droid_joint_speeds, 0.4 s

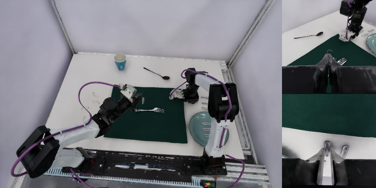R joints 6 121 85 -55 1 -89, 385 -295 13, -2 0 -100, 99 11 -2, 13. L joints -43 71 30 40 -1 1, 293 32 219, 74 -68 -3, -68 -74 0, 1. Camera -162 28 930, 55 0 -84, 1 -100 1

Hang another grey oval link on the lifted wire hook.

[0.00, -0.02, -0.01, 0.00, 0.01, 0.00, 0.96, 0.00, 0.00, 0.00, 0.00, 0.00, 0.00, 1.00]
